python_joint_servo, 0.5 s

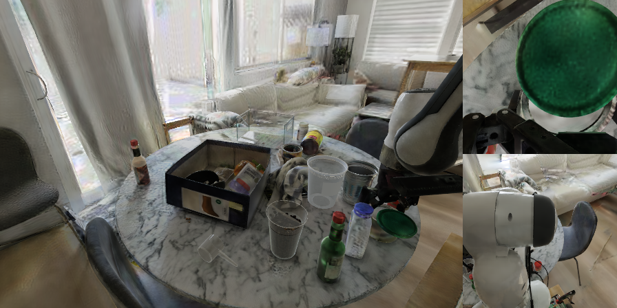R joints -3 -7 -23 -174 -9 167 15, 273 -112 42, -1 2 -100, 54 84 1, 88. Camera 120 511 510, 71 -54 -46, -62 -78 -3
arm.servo_j([-0.047, -0.121, -0.400, -3.032, -0.150, 2.915, 0.261])
arm.gripper.move(0.088)

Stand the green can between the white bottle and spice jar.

arm.servo_j([-0.102, -0.399, -0.372, -2.927, -0.236, 2.535, 0.309])
